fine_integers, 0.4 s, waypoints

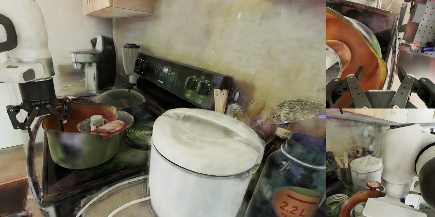R 301 130 104, -1 0 -100, -98 -22 1, 72. Camera 352 -399 392, 50 77 -39, 85 -52 8
30111,12989,10441,24463,-19629,-39,7179

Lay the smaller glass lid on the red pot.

30561,12984,14001,24506,-19648,16,7177
